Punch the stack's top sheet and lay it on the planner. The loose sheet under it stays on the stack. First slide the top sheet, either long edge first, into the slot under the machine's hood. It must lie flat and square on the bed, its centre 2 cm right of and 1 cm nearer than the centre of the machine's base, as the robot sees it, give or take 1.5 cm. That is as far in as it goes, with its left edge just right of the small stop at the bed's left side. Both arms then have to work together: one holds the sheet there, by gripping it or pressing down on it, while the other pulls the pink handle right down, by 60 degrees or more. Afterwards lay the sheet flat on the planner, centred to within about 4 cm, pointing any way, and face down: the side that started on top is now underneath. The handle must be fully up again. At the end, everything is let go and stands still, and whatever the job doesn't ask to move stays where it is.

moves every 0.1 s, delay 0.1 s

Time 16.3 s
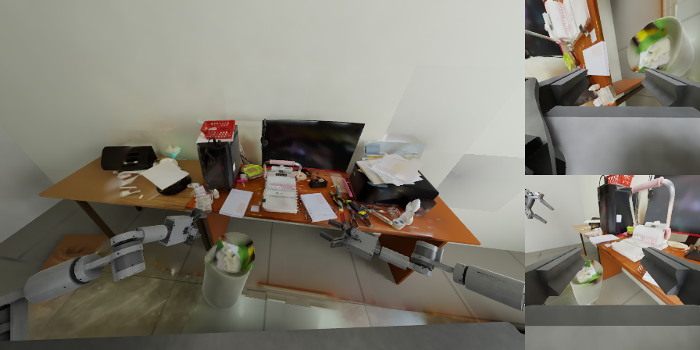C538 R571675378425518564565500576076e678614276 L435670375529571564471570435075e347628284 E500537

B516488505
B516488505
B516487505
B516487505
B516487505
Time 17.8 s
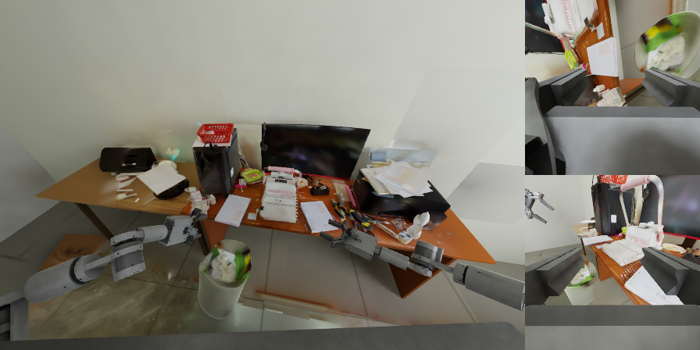C538 R571675378425518564565500576076e678614276 L435670375529571564471570435075e347628284 E500537

B516488505
B516488505
B516488505
B516487505
B516487505
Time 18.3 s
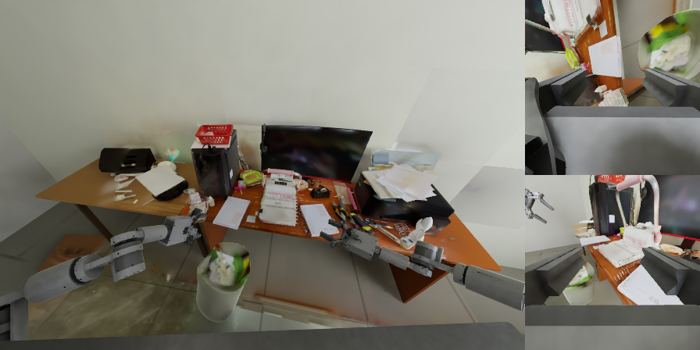C538 R571675378425518564565500576076e678614276 L435670375529571564471570435075e347628284 E500537

B516487505
B516487505
B516487505
B516487505
B516487505
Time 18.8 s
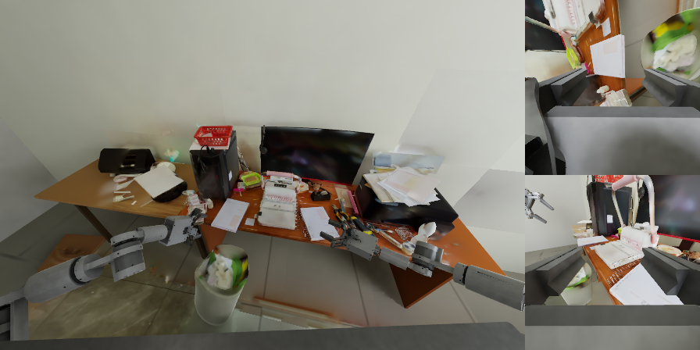C538 R571675378425518564565500576076e678614276 L435670375529571564471570435075e347628284 E500537

B516488505
B516488505
B516488505
B516487505
B516487505
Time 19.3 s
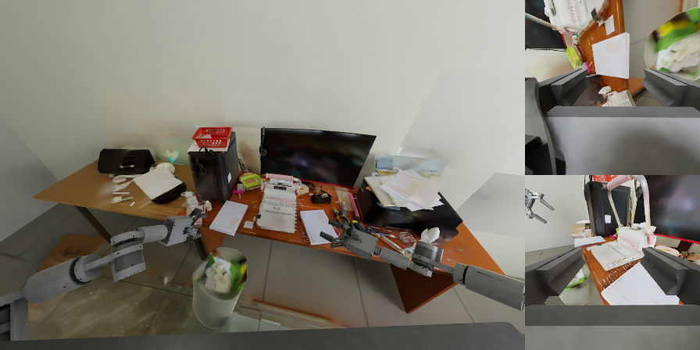C538 R571675378425518564565500576076e678614276 L435670375529571564471570435075e347628284 E500537

B516487505
B516487505
B516488506
B516488506
B516488505
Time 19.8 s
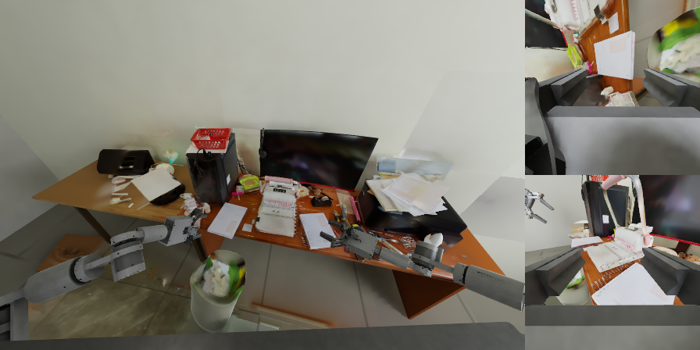C538 R571675378425518564565500576076e678614276 L435670375529571564471570435075e347628284 E500537

B516487505
B516487505
B516487505
B516487505
B516487505
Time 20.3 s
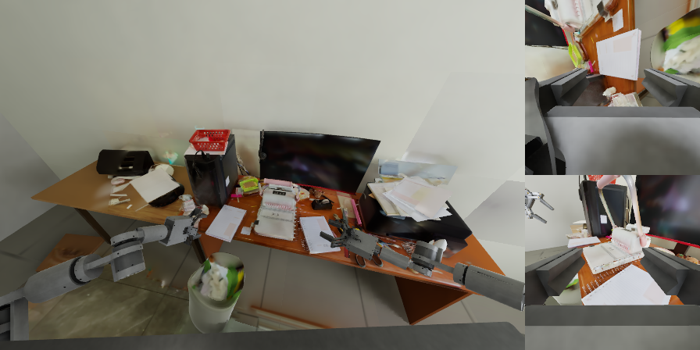C538 R571675378425518564565500576076e678614276 L435670375529571564471570435075e347628284 E500537

B516487505
B516487505
B516488505
B516488505
B516488505
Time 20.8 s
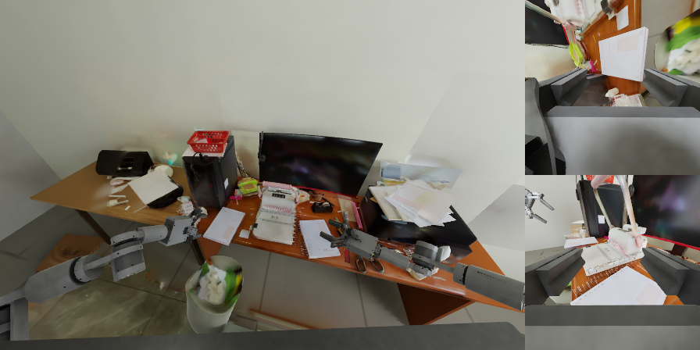C538 R571675378425518564565500576076e678614276 L435670375529571564471570435075e347628284 E500537

B515487505
B515487505
B515487505
B512490504
B508493503
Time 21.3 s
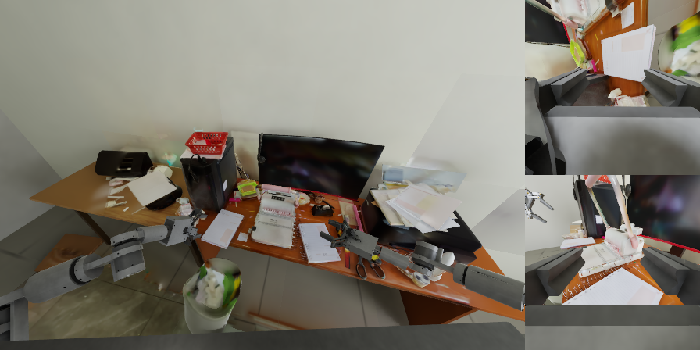C538 R571675378425518564565500576076e678614276 L435670375529571564471570435075e347628284 E500537

B504496502
hold
hold
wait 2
L501505502500499500493
L503508504501497500493
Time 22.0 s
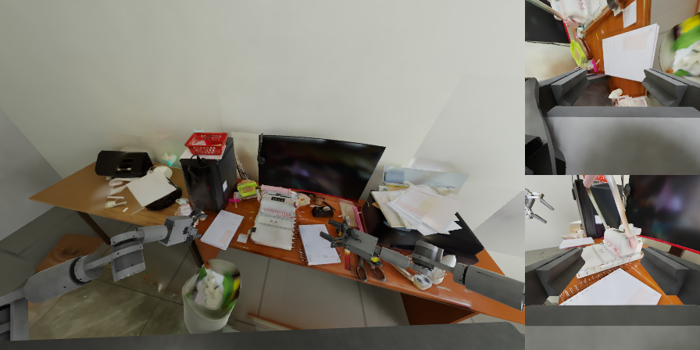C538 R571675378425518564565500576076e678614276 L435670375529571564471570435075e347628283 E500537

L506515507502495499480
L509520509503495499485
L510523510503494499475
L511524511503493499486
L511525511504494499475
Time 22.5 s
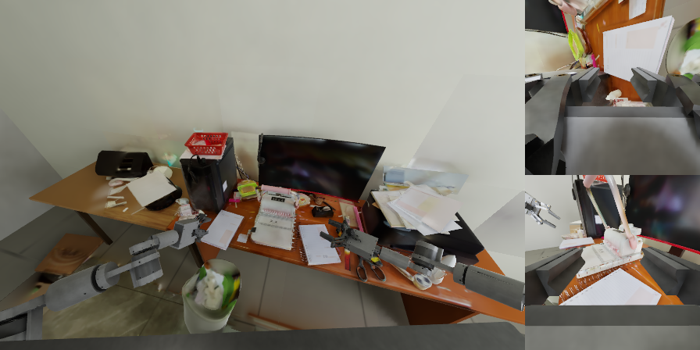C538 R571675378425518564565500576076e678614276 L437677380523568569478573435046e354633280 E500537

L511525511504494499485
L510524510503494499478
L511521509503494499490
L508516507502496499487
L506510505502498499500
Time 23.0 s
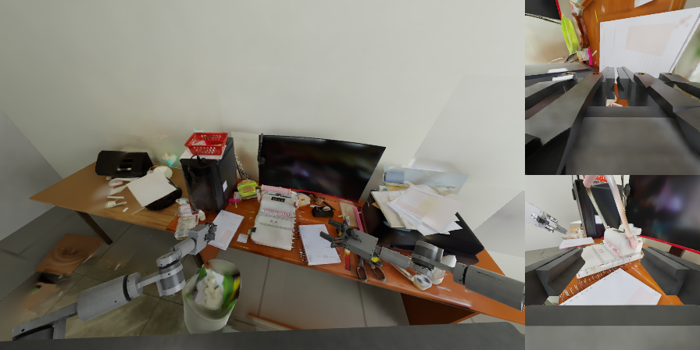C538 R571675378425518564565500576076e678614276 L443691386515563576488577438002e367639276 E500537

L502505503e508503495
hold
hold
hold
hold
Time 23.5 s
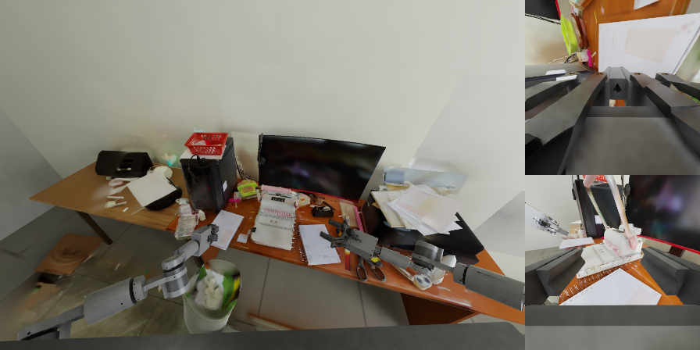C538 R571675378425518564565500576076e678614276 L444693387515562577489579439000e370640275 E500537

L500504501
L501507502
L502514502
L502519503
L501520503
L501518503
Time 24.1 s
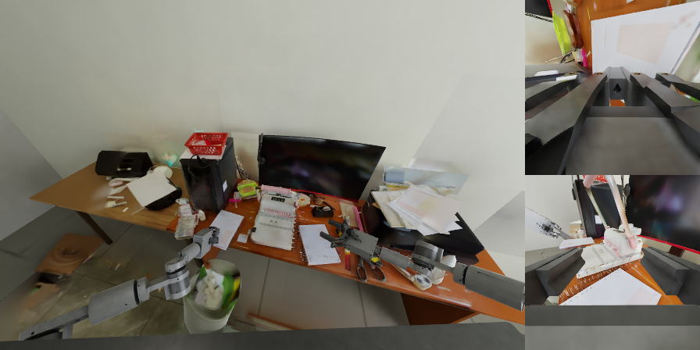C538 R571675378425518564565500576076e678614276 L444700388515562577489578439000e372640274 E500537

L501514501
L501511500
L500508500
L500506500
L499503497
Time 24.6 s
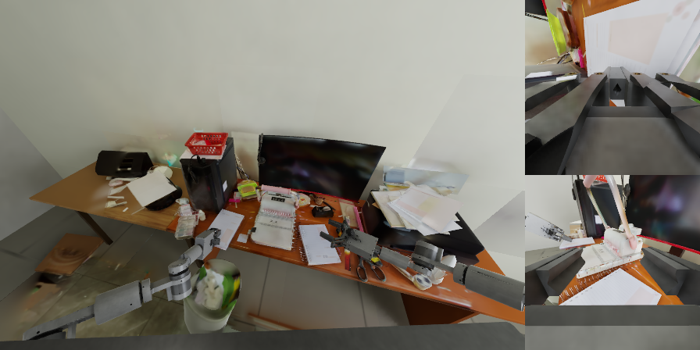C538 R571675378425518564565500576076e678614276 L445704390515561578489579440000e373641274 E500537

L498502494
L495502488
L493502484
L493502482
L492503482
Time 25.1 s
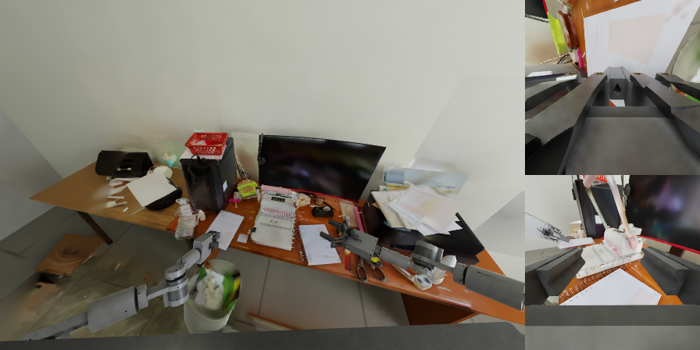C538 R571675378425518564565500576076e678614276 L444704385516561578490579440000e371641270 E500537

L494503486
L495502490
L497499494
L498496496
L497492493501499501514
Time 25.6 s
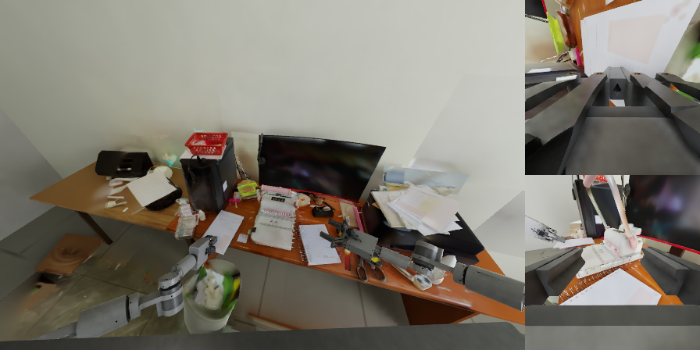C538 R571675378425518564565500576076e678614276 L441704380515561578490579440000e369641265 E500537

L496489490503498502506
L494491482507497503510
L492494477511496504500
L491498474512496506512
L492499474512496506510
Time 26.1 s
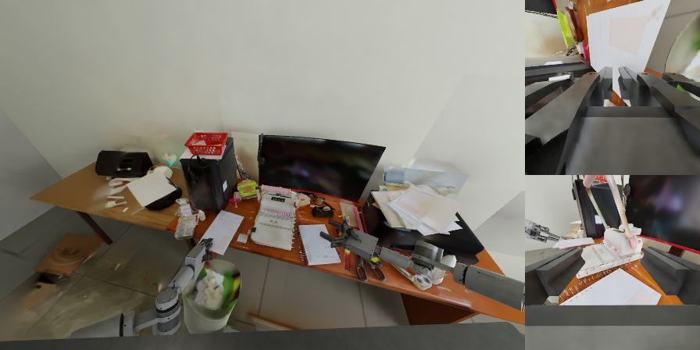C538 R571675378425518564565500576076e678614276 L438700372507552585488585449010e369642256 E500537

L494499480508497504510
L496499487505498503505
L498500494503499501500
hold
hold
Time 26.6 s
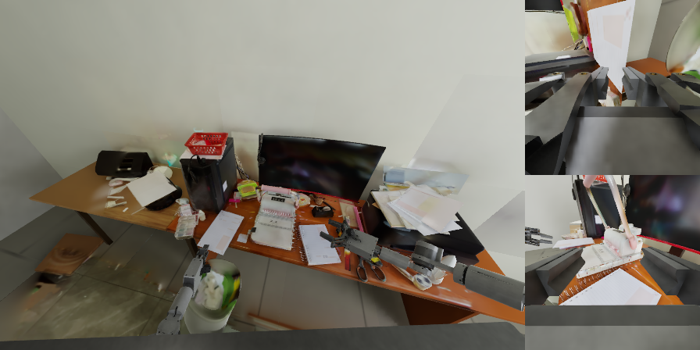C538 R571675378425518564565500576076e678614276 L435700364501543590485589458020e372642249 E500537

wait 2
L500503500
L501505501
L502508502
L503511502
L504510504
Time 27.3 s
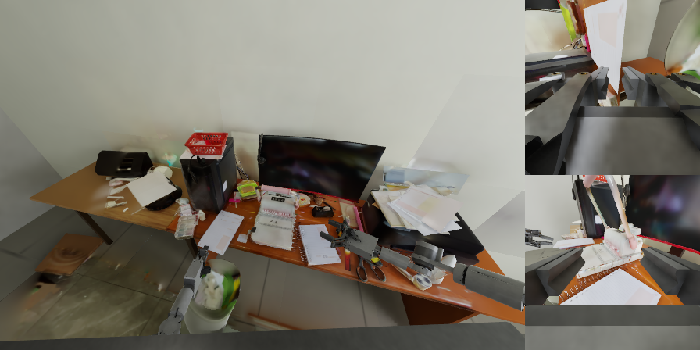C538 R571675378425518564565500576076e678614276 L435703364500543590485589457020e373643249 E500537

L505509506
L505505509
L505502511
L505500511
L504500511
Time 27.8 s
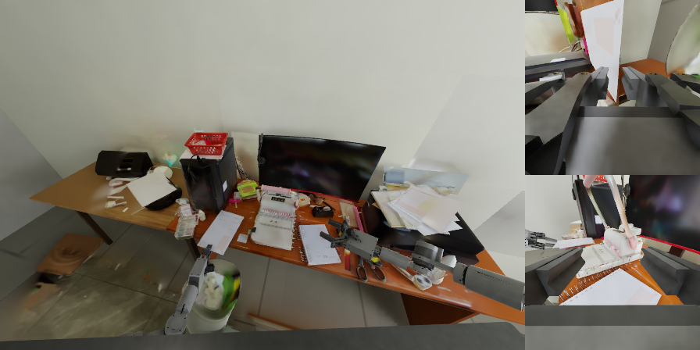C538 R571675378425518564565500576076e678614276 L438706368501543590485589458020e376643253 E500537

L503500508
L503500505
L501497501500501500490
L499495498500501500490
L499494496500500500482
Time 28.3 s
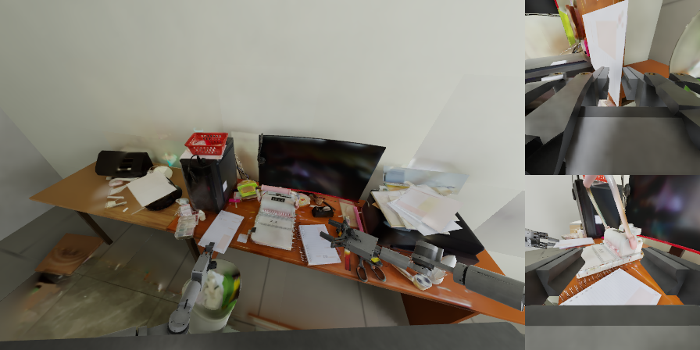C538 R571675378425518564565500576076e678614276 L440706370502543590485589458018e377644255 E500537

L499494496500500500491
L499497498
hold
hold
hold
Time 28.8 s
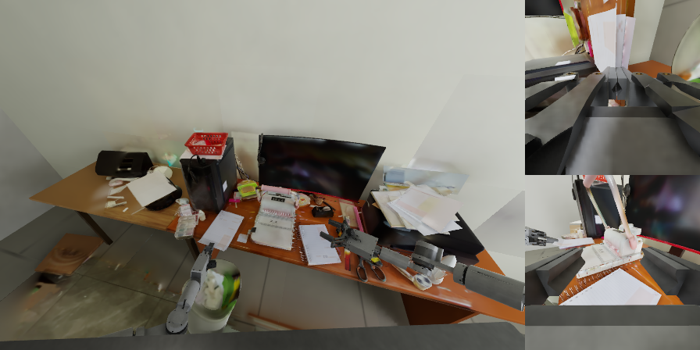C538 R571675378425518564565500576076e678614276 L440702370502542591485590459001e376643255 E500537

L500496499503500499500
L499491499507500498500
L498481497513500496500
L499472496518500493500
L499464493520500493500
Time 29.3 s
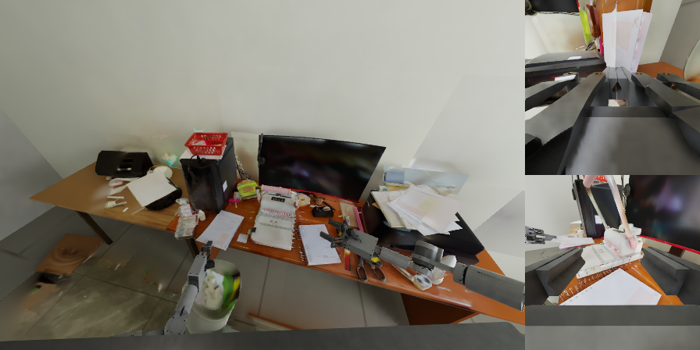C538 R571675378425518564565500576076e678614276 L439696369503529596492596472001e374643254 E500537

L499459492520501494500
L505462492516505495500
L510466493512508496500
L519476495507514497500
L526485498503519499500
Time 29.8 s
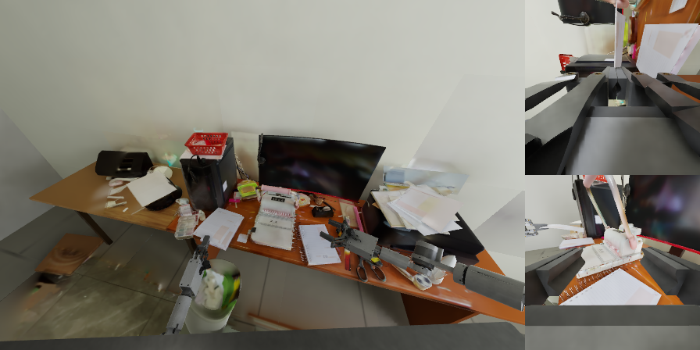C538 R571675378425518564565500576076e678614276 L441679365513500599500600500000e369641257 E500537

L530491500501521501500
L532494500500522501500
L533495500500523501500
L533494501501523501500
L534494501501523501500
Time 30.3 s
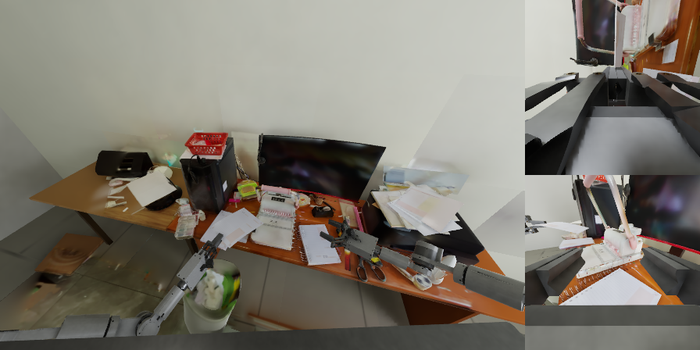C538 R571675378425518564565500576076e678614276 L458674365551499586501600500000e354634272 E500537

L534494501500523502500
R497499492497499500500 L534494501501523502500
R493497484495497500500 L533493501501522501500
R488493472492496500500 L532494501501521501500
R485491462489495500500 L530494502501520501500
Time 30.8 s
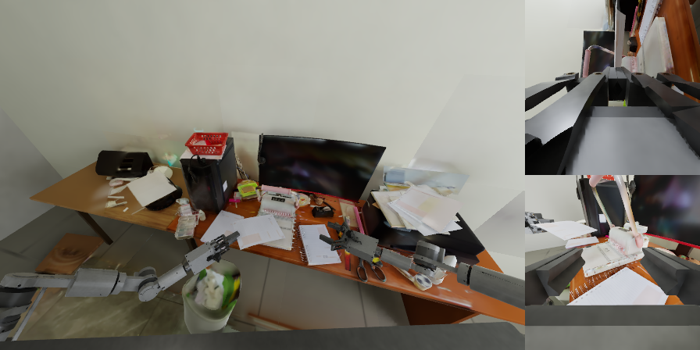C538 R569674372423521561563504578076e680611276 L477671364582500558502600498000e351623297 E500537

R488492468491495500500 L522495502502515502500
R492495479494497500500 L515496502502510501500
R496497490 L507498500501505500500
R499500497 L502499500
hold
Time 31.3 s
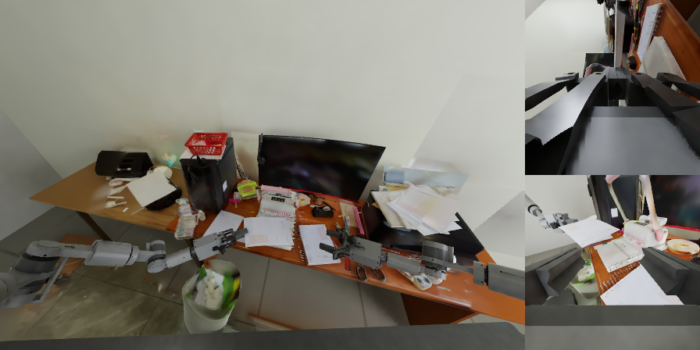C538 R564671360420527553558514580076e686604278 L485669366591500541499600500000e356615311 E500537

hold
hold
R497501501495500503500
R494502502491500506500
R488502505484500512491
R484504507477500516491
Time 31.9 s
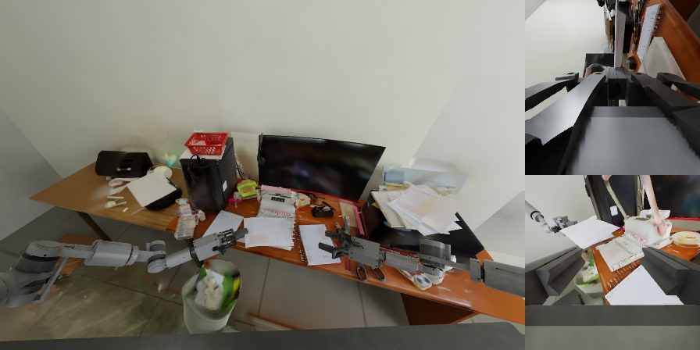C538 R563672360419528551558522579076e686603280 L485669366591500541499600500000e356615311 E500537

R481504509474499519487
R479504509472499521494
R478504509471499521491
R478503509471499521493e476518520
R477503508472499521489e473524513
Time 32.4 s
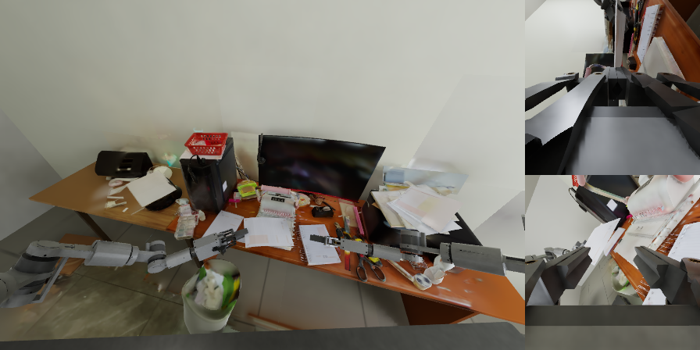C538 R553675365409521537537580546057e677605299 L485669366591500541499600500000e356615311 E500537

R477506506472499520494
R476505505475499518492
R474503505480500515500e471525504
R473503501488500509494e476523496
R473503497495500504500
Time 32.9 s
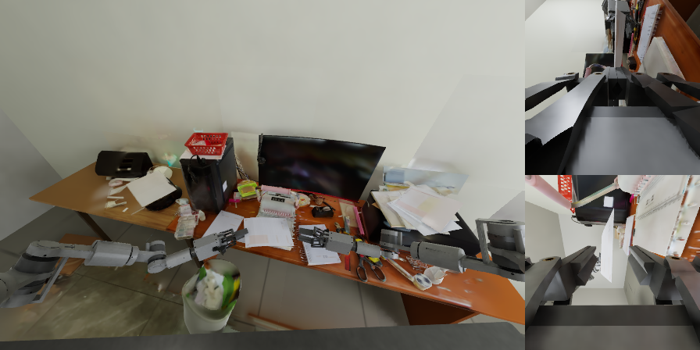C538 R541677368405507531508600504045e663616304 L485669366591500541499600500000e356615311 E500537

R476502498497500502490
R480501498499500501492
R488500499500500500490e492511492
R493500499e495511489
R497502499501500500467
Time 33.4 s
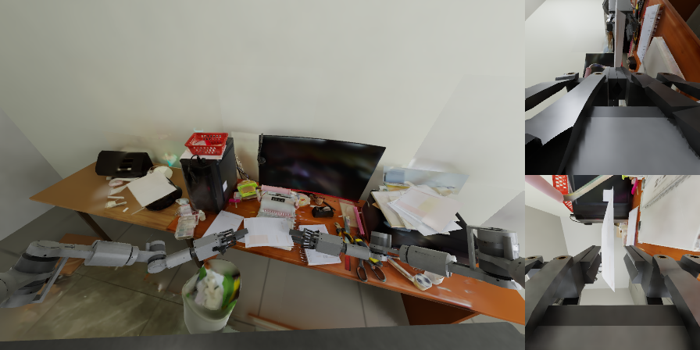C538 R531677368405505530505600500033e657622302 L485669366591500541499600500000e356615311 E500537

R499501500500500500469
R500500500500500500481
hold
hold
hold
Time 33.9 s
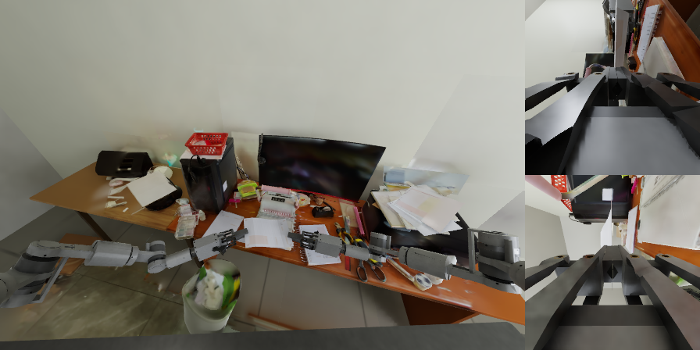C538 R531677367405505530506600500000e656623301 L485669366591500540499600500000e356615311 E500537

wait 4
L500500500500500500524
L500501500500500500524
L500501500500500500520
hold
hold
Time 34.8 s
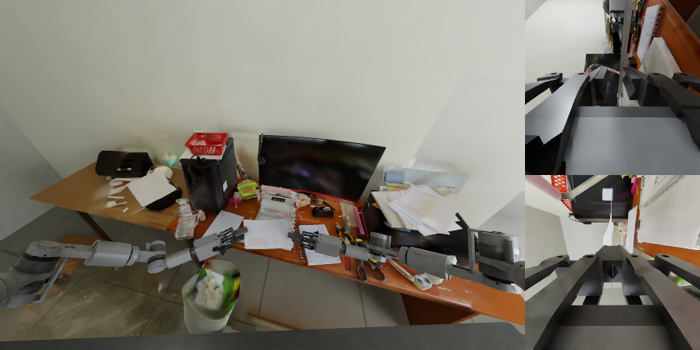C538 R531677367405505530506600500000e656623301 L485669366591500540500600500023e356615311 E500537

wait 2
L495500497
L489500495
R504504502500503500500 L485498497499497500500
R509508504500507500500e499512478 L484495499499494500500
R517515508499514500500e498518463 L496490507498488499506
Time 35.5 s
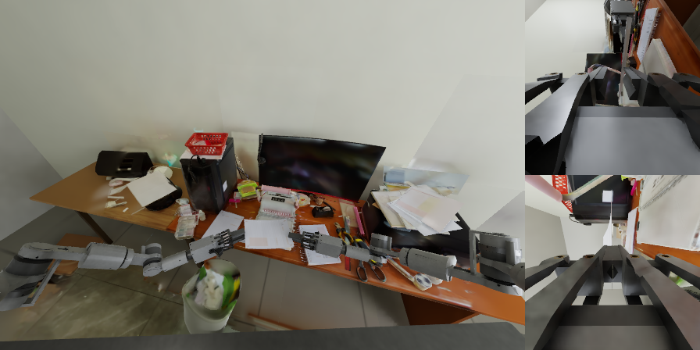C538 R532678368406505533506600501000e656625298 L481668364591500542500600500023e353616308 E500537

R523522510499519500500 L507486515498483498506
R522525509498519498500 L517483519496480497510
R519526508498517496500 L522482524496479496507
R513525506498510493500 L524481524495478496510
R507525503497504490500 L524481524496478496507
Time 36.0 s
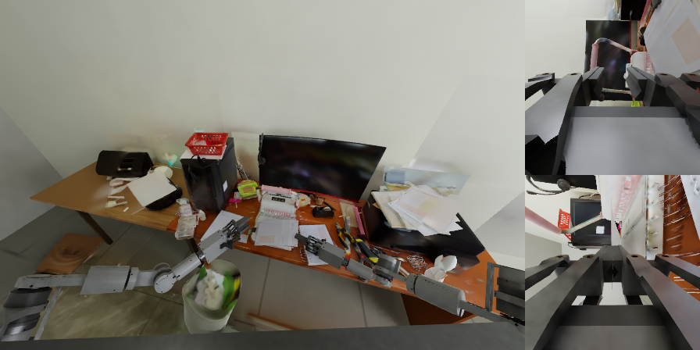C538 R541688373419508558509600499000e654633280 L486660373574499567503600499033e356626296 E500537

R504521503497501489500 L523481521495478495511
R502519503497501489500 L521480521496478496507
R501514502498500491500 L519481518493483497510
R500510501498500494500 L517481517491487499507
R500505501 L515482514488495502511
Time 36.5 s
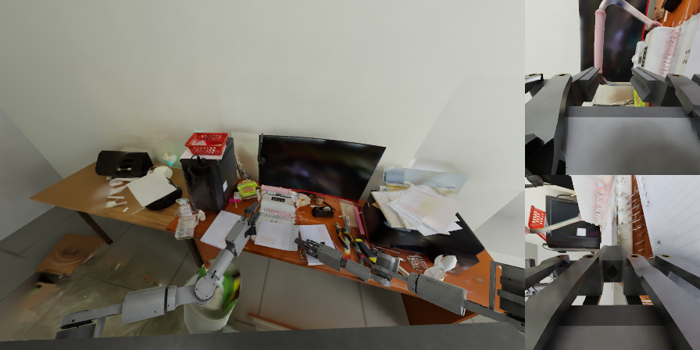C538 R543699374424526560527596493000e656631280 L497651385544503590507600494046e388641280 E500537

L515482511484501503507
L512482511482504503510
L512481508481506503507e511485540
L510481507481506504511e508478553
L508481507482506505507
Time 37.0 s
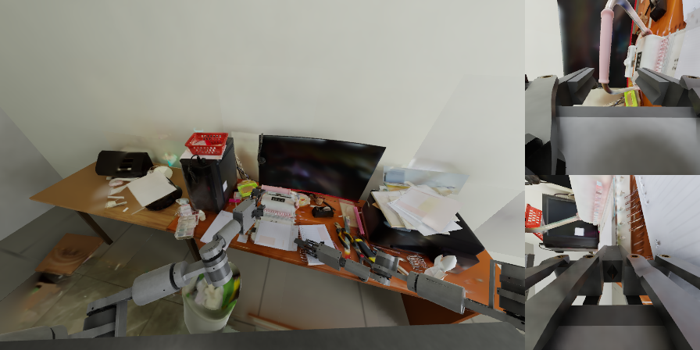C538 R542700374425528560529595492000e656631281 L503641391543534583498593463061e401637289 E500537

L508481506483506504510
L507483506484505504506e512465550
L505486504489504503506e506469541
L503489504494503502500
L502496502497501501500
